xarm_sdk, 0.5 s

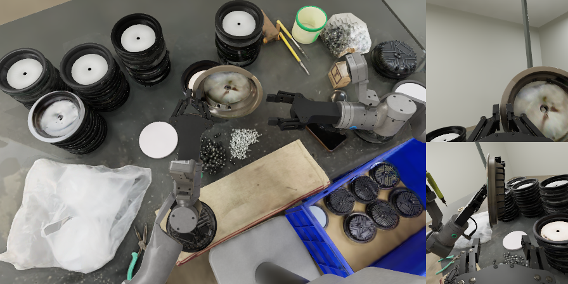R 451 -60 254, 47 88 1, 84 -44 -31, 61. L 529 88 305, 76 -44 49, -50 -87 -1, 11. Camera 267 159 790, 30 -12 -95, -41 -91 -1
right.set_servo_cartesian([450.9, -59.7, 253.9, -88.3, -71.9, -29.6])
right.set_gripper_position(720)
left.set_servo_cartesian([529.4, 87.8, 305.3, -0.6, -60.8, 150.6])
left.set_gripper_position(124)

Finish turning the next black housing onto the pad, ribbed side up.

right.set_servo_cartesian([452.4, -60.4, 257.7, -88.1, -72.2, -29.9])
right.set_gripper_position(723)
left.set_servo_cartesian([527.4, 86.8, 305.3, -0.2, -60.6, 150.2])
left.set_gripper_position(0)
